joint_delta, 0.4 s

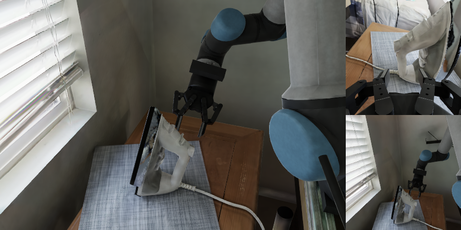R joints -238 -61 121 -98 -61 -173, 376 -117 139, 5 83 -55, 97 8 21, 50. Camera 245 485 621, 23 -78 -58, -96 -28 0

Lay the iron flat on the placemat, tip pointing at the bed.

R494513501503505467499
